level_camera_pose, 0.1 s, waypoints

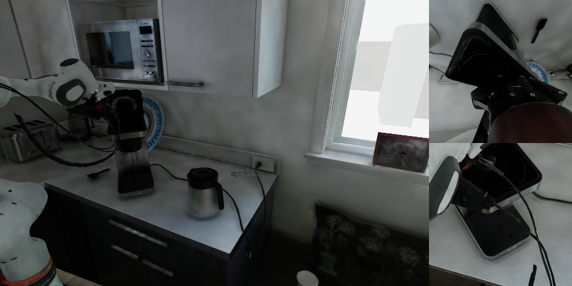R -472 352 1150, 21 85 48, -88 -5 48, 26. Camera 696, -1 37 93, 100 2 0
R382588538521585548412495548026

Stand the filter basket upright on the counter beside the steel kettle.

R382590538522585548412496547025
